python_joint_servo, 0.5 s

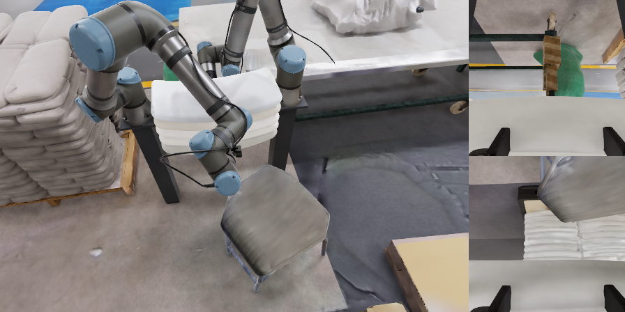R joints -2 -111 -142 -21 150 -276, -83 6 52, -86 -2 -52, 2 -100 1, 88. L joints -225 -128 -92 -103 129 -335, -298 4 55, 87 2 -49, -2 100 0, 88. Camera -989 28 843, 63 -7 -78, -15 -99 -3
right.servo_j([-0.043, -1.946, -2.482, -0.369, 2.620, -4.815])
right.gripper.move(0.088)
left.servo_j([-3.921, -2.230, -1.606, -1.803, 2.247, -5.855])
left.gripper.move(0.088)

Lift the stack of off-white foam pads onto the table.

right.servo_j([-0.273, -1.744, -2.277, -1.165, 2.551, -5.279])
left.servo_j([-3.780, -2.018, -1.796, -1.776, 2.335, -5.768])
left.gripper.move(0.087)
